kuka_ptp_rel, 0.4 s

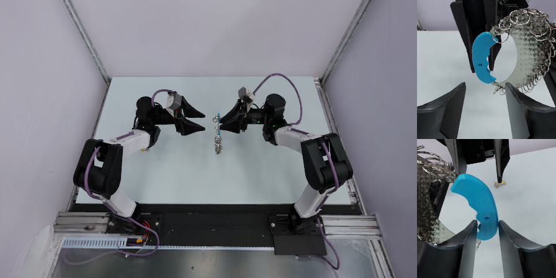R joints 18 99 53 46 -71 11, 323 -25 216, 0 100 -1, 98 -1 -18, 27. L joints -15 93 49 54 73 -11, 316 51 243, 2 -100 5, -100 -2 2, 51. Camera -192 11 952, 52 2 -85, 1 -100 -1

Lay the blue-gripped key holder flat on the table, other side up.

R: GRIP(0.0)
L: PTP_REL {A1 -3.25, A2 2.33, A3 5.01, A4 -5.63, A5 -1.54, A6 1.40}
L: GRIP(46.8)
